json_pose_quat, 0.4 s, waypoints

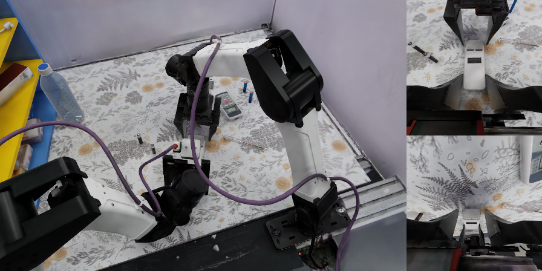R 330 -126 20, 3 -1 -100, -43 -90 0, 69. L 224 -73 22, 84 -39 -37, -42 -91 1, 55. Camera -137 3 702, 55 -17 -82, -31 -95 0
{"right": {"position": [0.330, -0.126, 0.020], "rotation": [0.002, 0.976, -0.219, 0.014], "gripper": 0.069}, "left": {"position": [0.224, -0.073, 0.022], "rotation": [0.123, 0.808, -0.177, 0.548], "gripper": 0.055}}

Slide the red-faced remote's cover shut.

{"right": {"position": [0.343, -0.130, 0.023], "rotation": [-0.002, 0.975, -0.221, -0.001], "gripper": 0.070}, "left": {"position": [0.223, -0.074, 0.022], "gripper": 0.040}}
